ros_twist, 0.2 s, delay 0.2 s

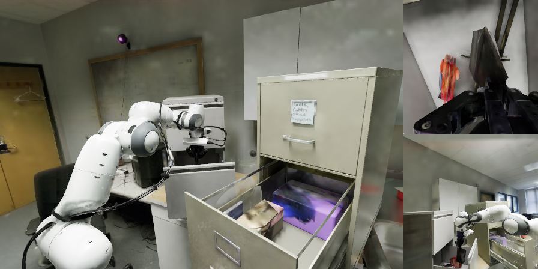R 720 88 317, 6 11 -99, -38 92 8, 9. Camera -172 -552 744, 81 54 -23, 54 -84 -6

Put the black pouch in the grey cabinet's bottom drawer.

twist: {linear: {x: 0.001, y: 0.016, z: -0.172}, angular: {x: -0.11, y: 0.04, z: 0.03}}
gripper: {position: 0.000}
